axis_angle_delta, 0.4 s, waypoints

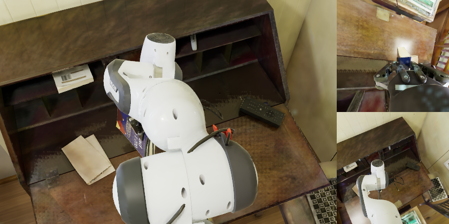R 438 -36 184, -16 22 -96, -19 95 25, 31. Camera -158 84 1198, 53 -17 -83, -32 -95 -1

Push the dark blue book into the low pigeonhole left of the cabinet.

position: 10.4 10.9 -6.9; rotation: -0.72 -0.42 -0.55 20.8; gripper: 0.0
